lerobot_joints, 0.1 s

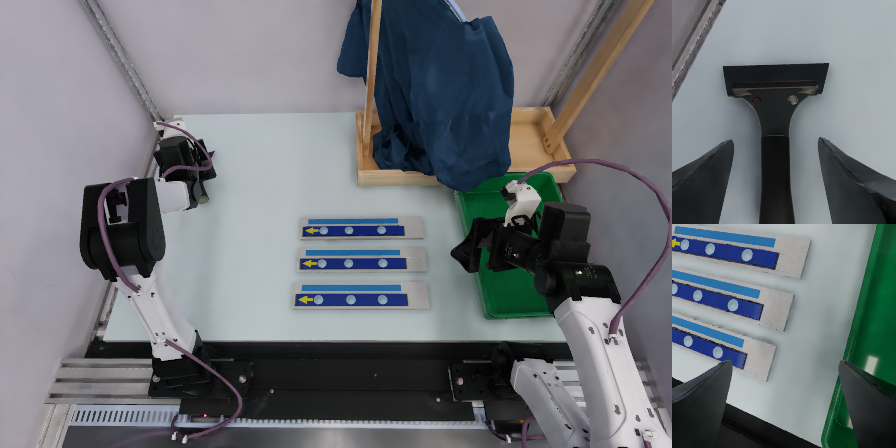R joints -5 45 38 -36 -27 -2, 226 -247 171, 69 40 -60, 28 -91 -29, 88. L joints 8 116 63 26 -12 -5, 516 412 71, 84 32 -45, 35 -94 0, 65. Camera -126 11 858, 51 2 -86, 1 -100 -2
{"right_j1.pos": -5.1, "right_j2.pos": 44.6, "right_j3.pos": 37.9, "right_j4.pos": -35.9, "right_j5.pos": -27.2, "right_j6.pos": -1.6, "right_grip.pos": 100, "left_j1.pos": 8.3, "left_j2.pos": 115.7, "left_j3.pos": 62.5, "left_j4.pos": 25.7, "left_j5.pos": -11.5, "left_j6.pos": -4.8, "left_grip.pos": 74}

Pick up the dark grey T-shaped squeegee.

{"right_j1.pos": -5.1, "right_j2.pos": 44.6, "right_j3.pos": 37.9, "right_j4.pos": -35.9, "right_j5.pos": -27.2, "right_j6.pos": -1.6, "right_grip.pos": 100, "left_j1.pos": 8.4, "left_j2.pos": 119.6, "left_j3.pos": 60.8, "left_j4.pos": 29.3, "left_j5.pos": -11.4, "left_j6.pos": -5.0, "left_grip.pos": 74}
